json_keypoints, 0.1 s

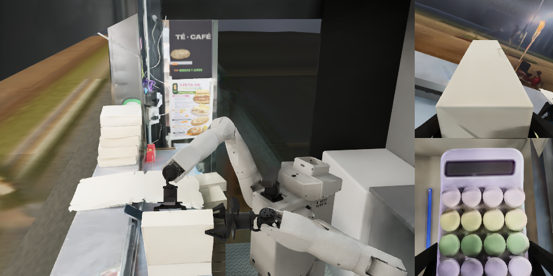R 608 -38 117, 29 48 -83, 88 -48 2, 86. L 592 220 258, 89 -45 0, -43 -84 34, 72. Base. Head -52 9. Camera 1193 1172 980, -50 -79 -34, -85 53 0
{"right": {"points": [574.0, -95.6, 216.7, 562.1, -12.6, 115.9, 654.8, -63.7, 118.5]}, "left": {"points": [484.6, 274.8, 258.4, 572.0, 182.0, 273.7, 611.1, 258.7, 242.7]}, "base": [0.0, 0.0, 0.000], "head": [-0.910, 0.158]}

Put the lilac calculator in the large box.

{"right": {"points": [572.5, -76.0, 208.2, 560.2, 6.7, 109.0, 647.9, -38.9, 109.3]}, "left": {"points": [484.7, 274.8, 258.4, 572.1, 182.0, 273.8, 611.2, 259.1, 242.6]}, "head": [-0.910, 0.160]}
